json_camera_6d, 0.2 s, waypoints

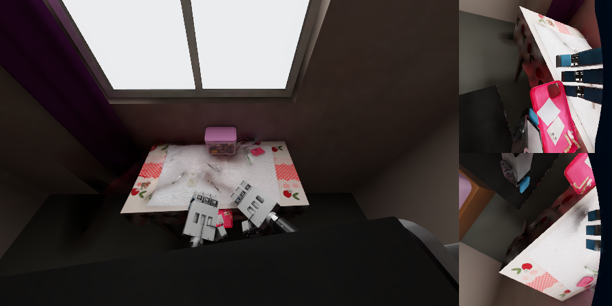R 106 268 651, 44 58 69, 13 72 -69, 141, tips -103 -34 149, -165 -202 126, -134 -217 126, -104 -235 124. L -102 287 667, -38 54 75, -34 -84 43, 63, tips -101 51 143, -115 141 143, -85 152 141, -46 146 129. Base. Head -8 49. Camera 707, 0 -66 -75
{"right": {"position": [0.106, 0.268, 0.651], "rotation": [0.886, -0.395, -0.241, 0.132, 0.716, -0.686], "gripper": 0.141, "thumb": [-0.103, -0.034, 0.149], "index": [-0.165, -0.202, 0.126], "middle": [-0.134, -0.217, 0.126], "ring": [-0.104, -0.235, 0.124]}, "left": {"position": [-0.102, 0.287, 0.667], "rotation": [-0.861, 0.092, -0.500, -0.337, -0.840, 0.426], "gripper": 0.063, "thumb": [-0.101, 0.051, 0.143], "index": [-0.115, 0.141, 0.143], "middle": [-0.085, 0.152, 0.141], "ring": [-0.046, 0.146, 0.129]}, "base": [0.000, 0.000, 0.000], "head": [-0.144, 0.849]}

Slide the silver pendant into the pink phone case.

{"right": {"position": [0.106, 0.269, 0.653], "rotation": [0.885, -0.397, -0.241, 0.134, 0.715, -0.686], "gripper": 0.142, "thumb": [-0.103, -0.034, 0.149], "index": [-0.165, -0.202, 0.125], "middle": [-0.133, -0.217, 0.126], "ring": [-0.104, -0.235, 0.124]}, "left": {"position": [-0.102, 0.287, 0.667], "rotation": [-0.861, 0.092, -0.500, -0.337, -0.840, 0.426], "gripper": 0.060, "thumb": [-0.101, 0.051, 0.143], "index": [-0.116, 0.142, 0.143], "middle": [-0.085, 0.152, 0.141], "ring": [-0.046, 0.146, 0.129]}, "base": [0.000, 0.000, 0.000], "head": [-0.143, 0.849]}
